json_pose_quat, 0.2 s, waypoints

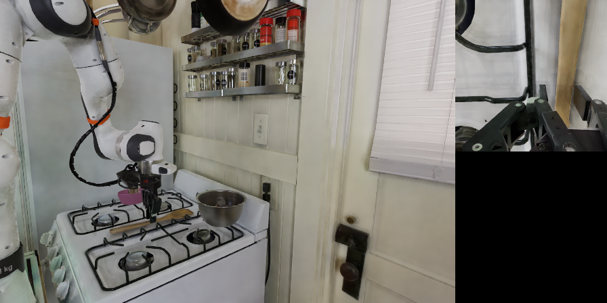R 421 178 56, -1 0 -100, 6 100 0, 34. Camera 68 -656 451, 64 75 -17, 76 -64 2
{"arm": {"position": [0.421, 0.178, 0.056], "rotation": [0.007, -0.032, -0.999, 0.001], "gripper": 0.034}}

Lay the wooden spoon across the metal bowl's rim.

{"arm": {"position": [0.430, 0.184, 0.041], "rotation": [-0.002, -0.037, -0.999, 0.001]}}
